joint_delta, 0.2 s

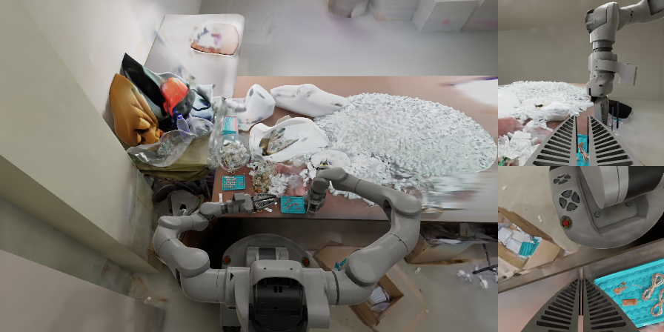R joints 16 -57 -109 -103 -16 22 67, 449 -221 23, -1 0 -100, 33 94 0, 3. L joints 13 46 118 -71 -78 -55 -40, 474 -31 126, 21 -98 0, -98 -21 0, 16. Camera -131 50 1296, 57 3 -82, 2 -100 -3

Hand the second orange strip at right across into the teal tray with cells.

R530505490517552490511499 L500500500500500500500501
